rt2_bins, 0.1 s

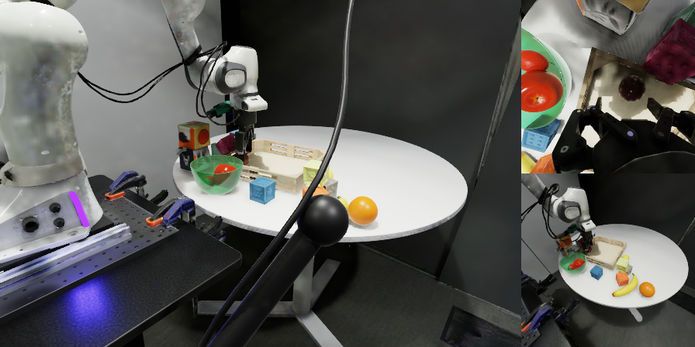R 586 66 51, 1 1 -100, 87 49 1, 84. Camera -168 -680 437, 69 62 -39, 67 -74 0

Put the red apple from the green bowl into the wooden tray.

0 120 124 137 128 128 131 0
